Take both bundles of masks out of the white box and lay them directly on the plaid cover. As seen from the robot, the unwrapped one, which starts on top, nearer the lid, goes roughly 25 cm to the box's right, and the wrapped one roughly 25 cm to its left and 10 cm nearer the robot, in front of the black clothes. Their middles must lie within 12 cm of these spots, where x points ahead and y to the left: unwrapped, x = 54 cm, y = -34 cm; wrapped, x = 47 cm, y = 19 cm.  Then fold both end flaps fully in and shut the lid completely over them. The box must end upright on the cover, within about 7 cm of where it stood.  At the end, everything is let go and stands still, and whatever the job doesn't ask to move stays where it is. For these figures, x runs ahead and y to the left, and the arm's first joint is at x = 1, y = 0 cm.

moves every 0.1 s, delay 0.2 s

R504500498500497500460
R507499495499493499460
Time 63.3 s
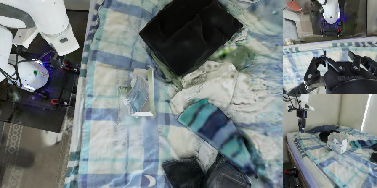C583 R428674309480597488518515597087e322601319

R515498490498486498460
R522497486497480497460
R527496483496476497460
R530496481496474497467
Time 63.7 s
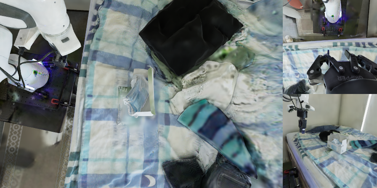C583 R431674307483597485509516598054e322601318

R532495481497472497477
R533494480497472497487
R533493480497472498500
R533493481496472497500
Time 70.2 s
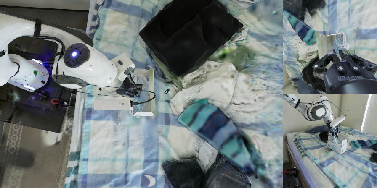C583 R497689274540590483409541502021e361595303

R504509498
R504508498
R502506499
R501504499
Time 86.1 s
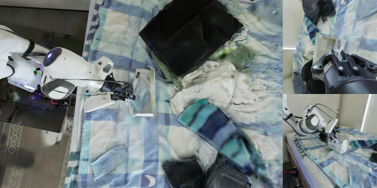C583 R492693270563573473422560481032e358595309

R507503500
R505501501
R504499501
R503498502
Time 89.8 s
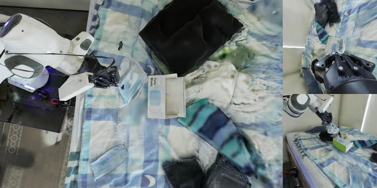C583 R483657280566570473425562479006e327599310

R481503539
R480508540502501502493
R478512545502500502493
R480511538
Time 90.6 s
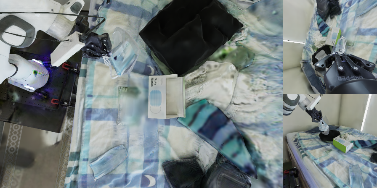C583 R477657304566571474425562478006e318602314

R479512536
R480515536
R479519540
R481517532
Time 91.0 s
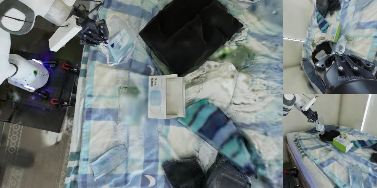C583 R474659316566571474425562478007e316603316

R483523529
R485529526
R487536528501501501493e501500504
R490530522e502499502
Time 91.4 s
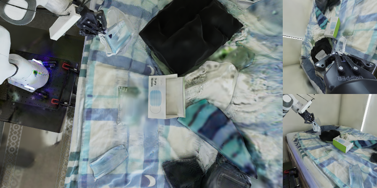C583 R471665327565571474424561478007e315604317

R495535516
R499540512
R501547511
R501539507
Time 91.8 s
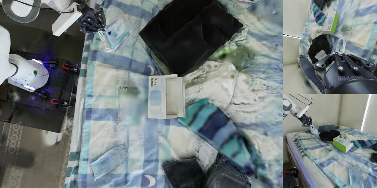C583 R469674333565572475424561478006e317603319

R502537502
R503533500
R503531498
R503529498
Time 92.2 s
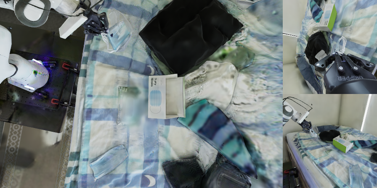C583 R469686336565572475424561478006e322602324

R502525498
R501517498
R500513498
R499511497
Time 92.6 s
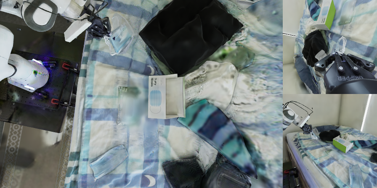C583 R470693336564572475424561479006e327601328

R499511497
R498512497e507499503
R498512497e507499503
R499512497
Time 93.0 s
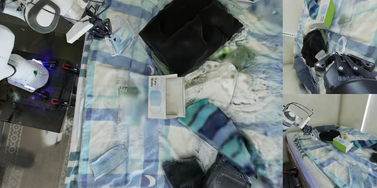C583 R471696336565572475424561479006e329600329

R499510497
R499507496
R499504497
R498502497
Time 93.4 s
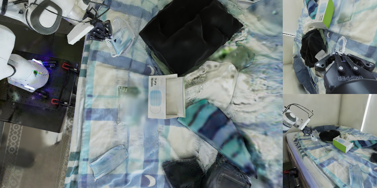C583 R471699336564572475424561479006e331600330

R498501497
R498501497500501500517
R498501497500501500517
R499501497500500500517
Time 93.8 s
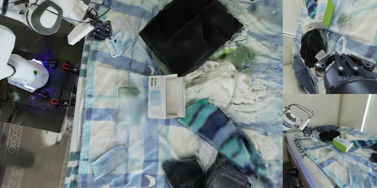C583 R471699336564572475423561479007e331600330

R499500498500500500508
hold
hold
hold
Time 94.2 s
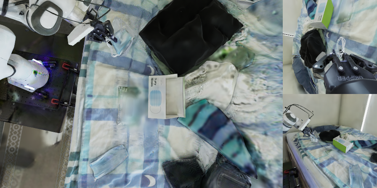C583 R470700336564572475423561479024e331600330

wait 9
R494492503
R489483505
R484466500
R480452493
R489450474
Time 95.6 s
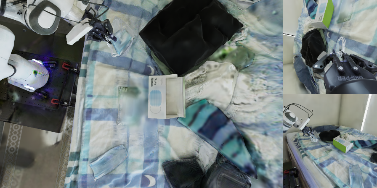C583 R469696337565572476424562480024e327601326

R499453457
R510468449500501505540
R516482450501502509540
R521490457503502511540
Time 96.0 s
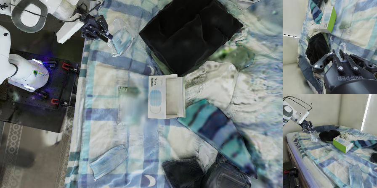C583 R468680327566571476425563480026e319602318

R519496475502501510540
R525502478503501512540
R530507478505501515532
R534508474506501517523e559482481
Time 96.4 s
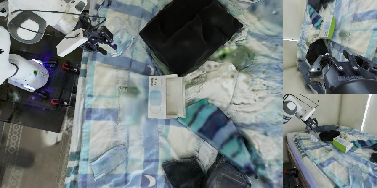C583 R473676315561576476421559483064e322601313

R540510471507502519514
R543513471507502521505
R542514475507501520500
R544515475507501520500
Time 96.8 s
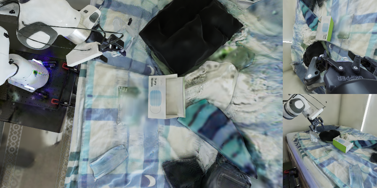C583 R480677306549585481413548489087e334597309

R544515475507501520500
R542514477507501519500
R543513476507501519500
R544513475507501520500
